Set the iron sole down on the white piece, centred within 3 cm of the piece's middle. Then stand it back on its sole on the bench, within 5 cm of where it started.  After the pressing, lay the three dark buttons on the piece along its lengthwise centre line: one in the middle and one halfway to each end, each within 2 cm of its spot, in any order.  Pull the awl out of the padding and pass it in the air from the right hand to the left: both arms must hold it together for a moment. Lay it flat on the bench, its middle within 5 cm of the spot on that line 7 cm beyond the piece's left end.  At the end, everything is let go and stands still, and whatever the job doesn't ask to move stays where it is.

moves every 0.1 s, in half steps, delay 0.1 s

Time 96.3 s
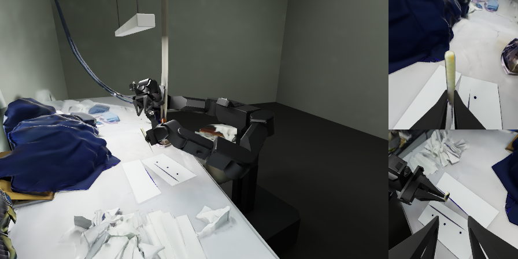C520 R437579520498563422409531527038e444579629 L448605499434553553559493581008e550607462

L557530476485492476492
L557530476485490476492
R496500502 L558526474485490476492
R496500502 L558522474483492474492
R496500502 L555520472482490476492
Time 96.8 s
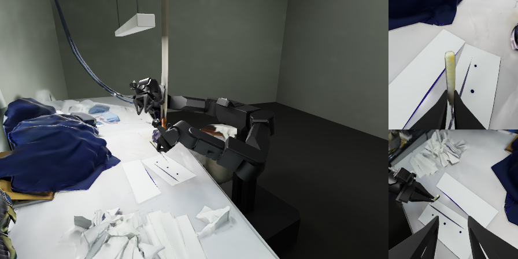C520 R437579520498563422409531527038e444578630 L462615490445574539547490587008e561604458

R496500502 L555520472484490477492
R496500502 L558524471485490476492e543450490
L556524470485488476492e542442492
L558522464481488475492
L555526467483490474492
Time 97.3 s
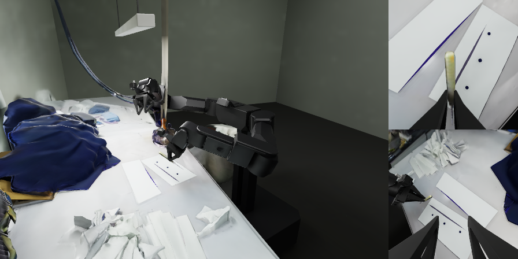C520 R437579521498563422409531527038e444578630 L477622481461589523533491594008e571595455

L554530469484490473492e527458499
L554526469486490474492e527450499
L558520464483488474492
L557524466486488474492
L556532470484490473492
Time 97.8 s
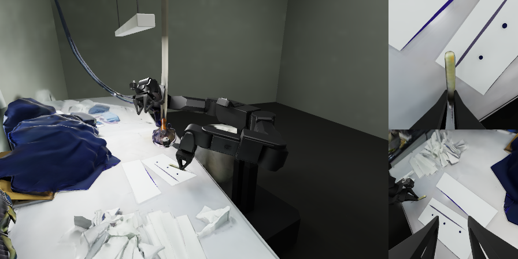C520 R437579521498563422409531527038e444578630 L489629473481597511522493597008e576588455

L552530465482488476492e517446507
L545536468484492480492
L537546477489494483492
L521552490495496489492
L514552497497500493492e493484503
